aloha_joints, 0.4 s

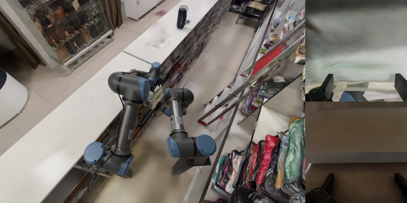R joints 87 10 72 -111 38 24, 684 -4 19, 57 76 31, -80 60 1, 88. L joints -111 -142 -78 -50 90 -70, 637 -83 222, 0 -1 -100, 74 -68 1, 88. Camera -197 1 1326, 53 -3 -85, -7 -100 0
[-1.940, -2.484, -1.361, -0.866, 1.569, -1.214, 1.00, 1.516, 0.167, 1.255, -1.944, 0.661, 0.417, 1.00]

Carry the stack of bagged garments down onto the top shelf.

[-1.934, -2.501, -1.359, -0.856, 1.569, -1.206, 1.00, 1.523, 0.189, 1.219, -1.928, 0.670, 0.411, 1.00]
